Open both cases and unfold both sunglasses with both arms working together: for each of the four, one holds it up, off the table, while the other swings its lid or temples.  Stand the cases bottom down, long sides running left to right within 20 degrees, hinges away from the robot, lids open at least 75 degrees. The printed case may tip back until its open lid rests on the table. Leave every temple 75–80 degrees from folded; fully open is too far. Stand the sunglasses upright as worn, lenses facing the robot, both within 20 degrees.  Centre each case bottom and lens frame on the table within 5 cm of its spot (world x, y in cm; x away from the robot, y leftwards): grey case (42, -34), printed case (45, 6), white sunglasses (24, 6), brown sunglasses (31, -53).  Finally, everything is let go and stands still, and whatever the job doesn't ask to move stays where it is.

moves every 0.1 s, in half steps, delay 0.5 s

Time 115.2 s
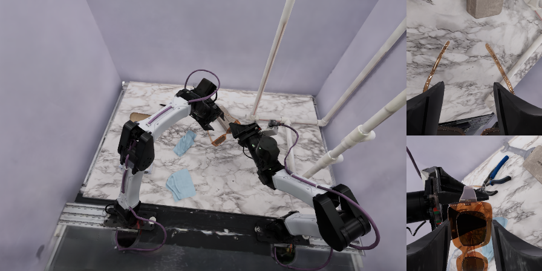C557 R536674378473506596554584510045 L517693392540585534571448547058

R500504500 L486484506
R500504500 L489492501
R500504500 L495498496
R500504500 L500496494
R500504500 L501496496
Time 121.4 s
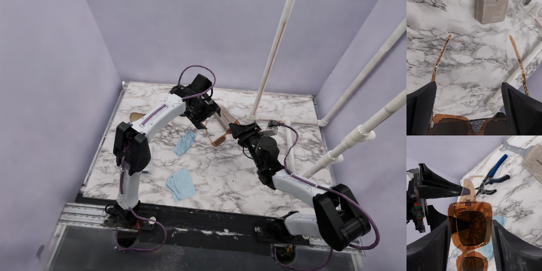C557 R536675378473507596554583509045 L508683391532586540572450549076

L478498498499486510500
L482508503498488508500
L489506503497490503500
L492506506499492502500
L495504505498492501500
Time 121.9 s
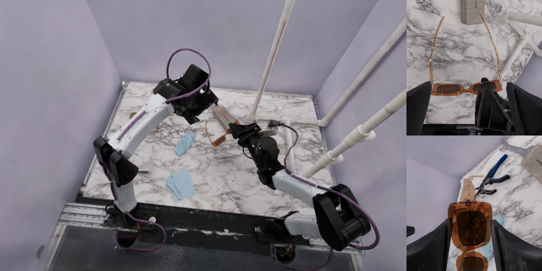C557 R536675378473507596554583509045 L503661385527578557571444543088

L496504505499494502500
L497504503
L499508504
L501510502
L501510502
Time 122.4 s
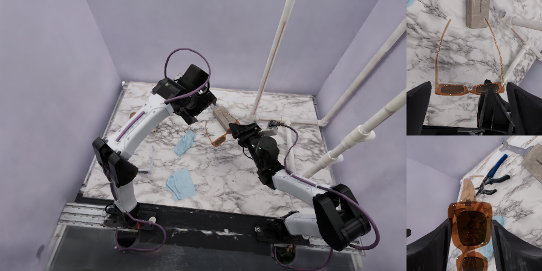C557 R536675378473507596554583509045 L501661384523578558571446545088

L502508501
L502508501
L502508501
L502508501
L502506501
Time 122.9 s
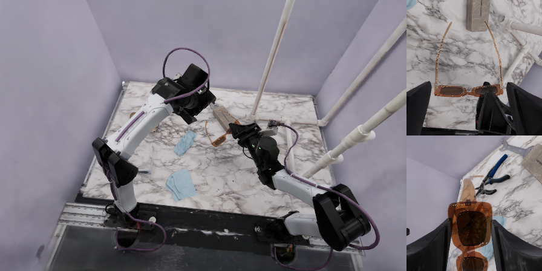C557 R536675378473507596554583509045 L500660385521578559570446546088

L500504500
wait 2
L518488509519516499500
L534474520538534498500
L542474507558556499489
L541458493575572498489
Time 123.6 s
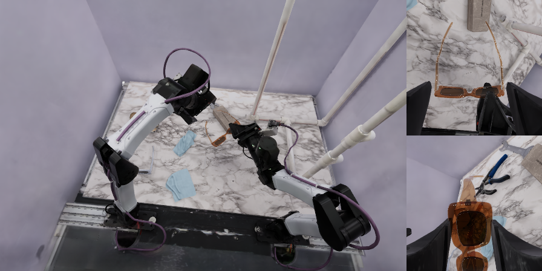C557 R536675378473507596554583509045 L501661385521578558570446547088

L543444472590586496482
L550432468601596495490
L557436468609604495484
L560448465613610498490
L558462462612612500484
L553468457612612500490
